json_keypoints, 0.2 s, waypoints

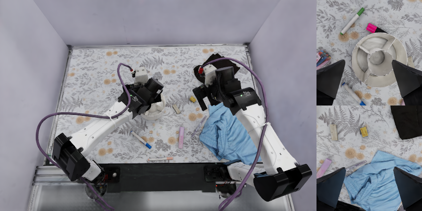R 320 -215 192, 54 18 -82, 49 -86 13, 93. L 341 81 160, 68 11 -72, 19 -98 2, 93. Camera 4 9 896, 37 0 -93, -1 -100 -1
{"right": {"points": [255.2, -236.7, 290.6, 291.9, -165.9, 184.6, 347.2, -263.5, 198.8]}, "left": {"points": [259.2, 67.8, 246.6, 352.0, 25.9, 161.5, 330.9, 137.0, 159.0]}}

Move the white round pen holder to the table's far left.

{"right": {"points": [255.3, -236.7, 290.6, 292.0, -165.9, 184.7, 347.2, -263.5, 198.9]}, "left": {"points": [257.0, 39.7, 247.7, 354.2, 11.5, 161.9, 320.3, 119.5, 162.6]}}
